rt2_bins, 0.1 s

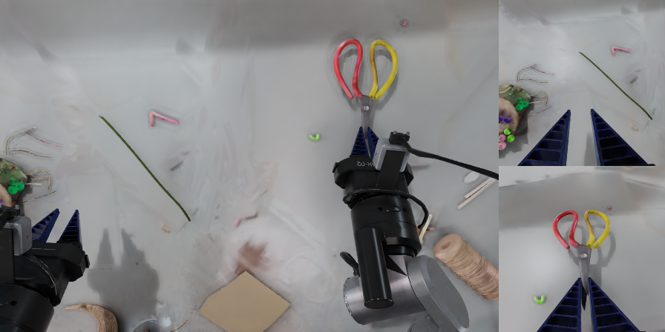R 556 -225 60, 77 -4 -64, -5 -100 0, 12. L 430 265 142, 57 -4 -82, -7 -100 0, 29. Camera 571 -5 762, -11 -2 -99, 0 -100 2

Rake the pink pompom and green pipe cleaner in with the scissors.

0 140 121 129 128 128 124 255 128 128 128 128 128 128 181
